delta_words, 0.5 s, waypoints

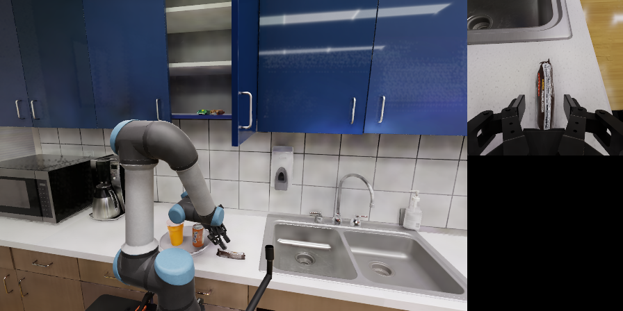R -38 614 970, 59 79 -16, -26 0 -97, 50. Camera 681, 0 20 98, 100 0 0

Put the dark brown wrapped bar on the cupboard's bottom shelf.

R right 27 down 41 near 8 cw 2 close 1
